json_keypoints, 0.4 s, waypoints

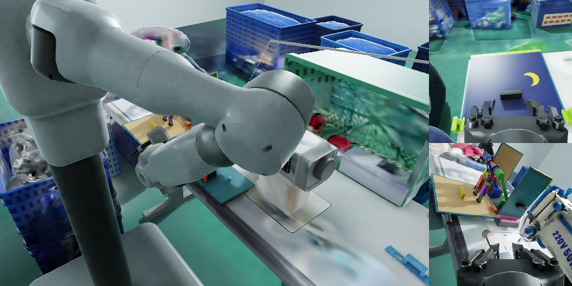R 302 -71 144, 63 65 -43, 76 -39 51, 24. L 606 494 57, 73 -3 -68, -8 -100 -4, 57. Camera -124 -763 711, 50 65 -58, 80 -61 0
{"right": {"points": [226.5, -149.2, 195.6, 285.0, -62.7, 132.5, 318.2, -79.8, 154.9]}, "left": {"points": [519.1, 498.1, 138.9, 603.3, 455.7, 55.2, 609.5, 532.5, 58.1]}}

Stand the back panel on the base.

{"right": {"points": [226.5, -149.3, 195.3, 285.0, -62.8, 132.4, 318.3, -80.0, 154.9]}, "left": {"points": [559.8, 491.6, 105.8, 643.9, 452.6, 20.4, 644.2, 529.9, 20.3]}}
